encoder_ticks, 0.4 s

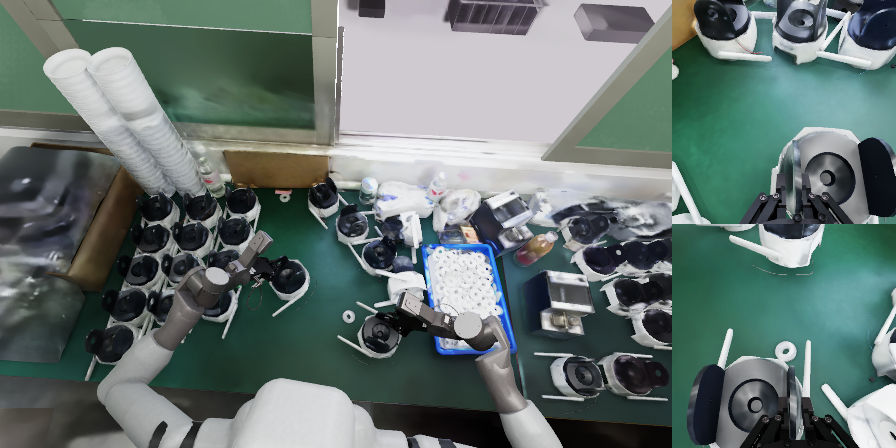R joints -28 72 24 -125 35 33 58, 323 -206 174, 23 66 -72, 94 -34 -1, 12. L joints -27 51 25 -119 -60 68 -2, 463 152 173, 52 -47 -71, -66 -75 1, 12. Camera 79 -39 1172, 48 1 -88, 6 -100 2
1734,2864,2320,626,2449,2427,2705,12,1745,2625,2331,690,1368,2822,2026,12

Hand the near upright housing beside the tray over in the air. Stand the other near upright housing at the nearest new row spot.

2320,2776,1767,703,2376,2523,2720,0,1606,2429,2392,894,995,2786,2697,0
